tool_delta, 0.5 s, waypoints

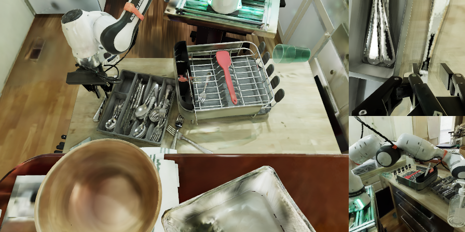R -307 789 522, 3 98 -21, -100 4 3, 32. Camera 818, -1 88 47, 100 1 0

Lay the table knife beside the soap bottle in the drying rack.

R502502512504502504501
